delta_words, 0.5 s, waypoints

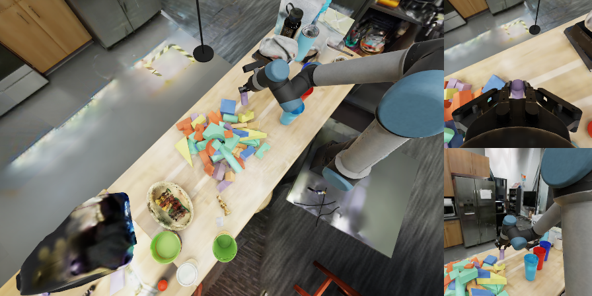R 113 803 552, -29 89 34, 88 12 45, 27. Camera 917, 0 95 30, 100 0 0

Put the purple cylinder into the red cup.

R right 145 up 90 away 18 tipaway 6 cw 33 tipright 5 close 27
